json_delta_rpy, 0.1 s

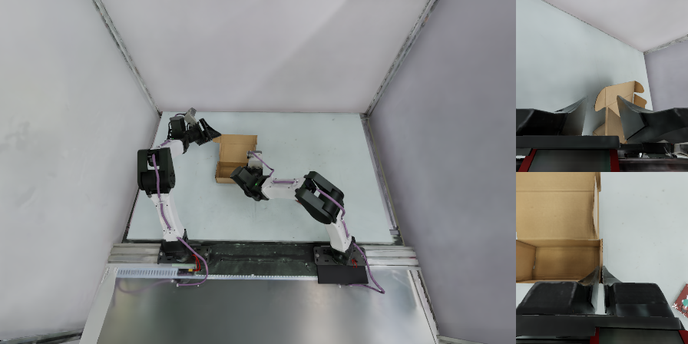R 346 31 57, 86 -4 -51, -4 -100 1, 8. L 532 230 100, 70 -59 -41, -18 -69 70, 60. Camera -179 2 985, 50 2 -87, 1 -100 -1

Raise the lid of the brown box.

{"right": {"grip": 0.00}, "left": {"position": {"x": -0.7, "y": -2.5, "z": -0.2}, "grip": 0.66}}
